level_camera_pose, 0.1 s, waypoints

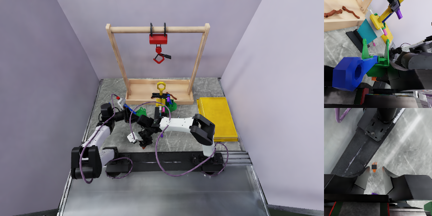R -131 880 269, -57 71 -41, -59 -2 81, 43. L -157 783 417, 90 17 40, 40 -71 -58, 70. Camera 968, 0 85 53, 100 0 0
R467720317443571459441498581043 L461696354590517540540429442070

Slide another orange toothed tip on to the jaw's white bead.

R468722317443571459441499580044 L461696354590518540540429442028
